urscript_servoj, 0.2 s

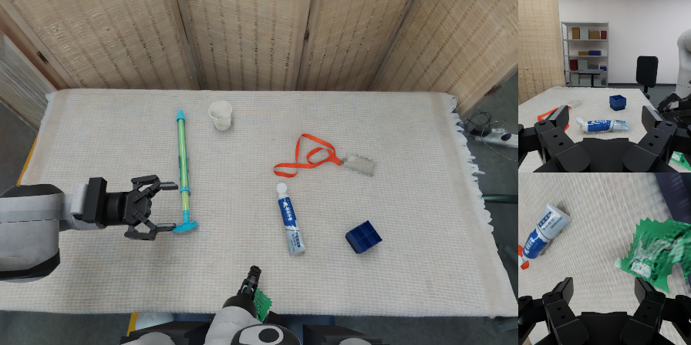R joints -5 -30 86 -171 -20 166 166, 191 18 69, 55 -14 -83, -76 34 -56, 72. L joints 30 12 3 -148 -64 81 118, 344 191 206, 8 -100 -1, -100 -8 0, 85. Camera 154 -5 846, 40 1 -92, 2 -100 0
servoj([-0.0921, -0.5200, 1.5019, -2.9914, -0.3421, 2.8965, 2.8967]) # right
rq_move(40) # right
servoj([0.5178, 0.2119, 0.0564, -2.5893, -1.1094, 1.4132, 2.0539]) # left
rq_move(0) # left

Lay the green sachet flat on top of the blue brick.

servoj([0.1044, -0.6755, 1.6462, -3.0109, -0.1381, 2.8142, 2.8967]) # right
rq_move(39) # right
